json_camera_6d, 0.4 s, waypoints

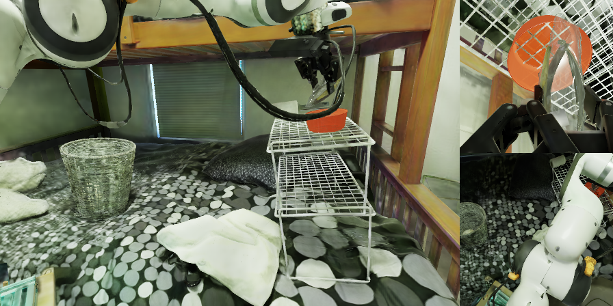R 261 -180 727, 37 74 56, -58 -29 76, 46. Camera 544, -4 -95 -30
{"arm": {"position": [0.261, -0.180, 0.727], "rotation": [-0.725, 0.609, -0.322, -0.581, -0.290, 0.760], "gripper": 0.046}}

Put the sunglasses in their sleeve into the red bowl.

{"arm": {"position": [0.279, -0.146, 0.747], "rotation": [-0.722, 0.615, -0.319, -0.582, -0.289, 0.760], "gripper": 0.007}}
